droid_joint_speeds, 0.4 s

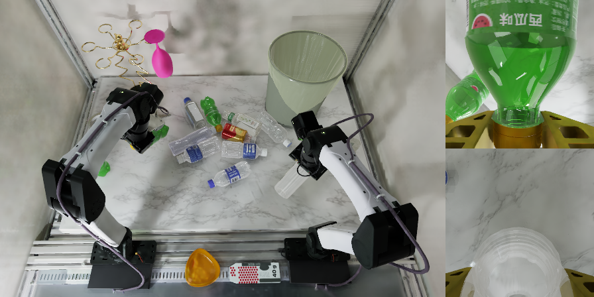R joints 16 71 59 -67 13 61, 236 -281 149, 23 -18 -96, -74 -67 -5, 57. L joints -18 94 88 -83 -20 18, 296 265 190, 12 32 -94, -58 -75 -32, 28. Camera -164 -10 951, 50 0 -87, -1 -100 -1

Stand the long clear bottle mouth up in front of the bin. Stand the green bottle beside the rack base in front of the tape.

[0.03, -0.26, -0.23, 0.27, 0.41, -0.19, 0.82, 0.08, -0.16, -0.24, -0.18, -0.32, 0.54, 1.00]
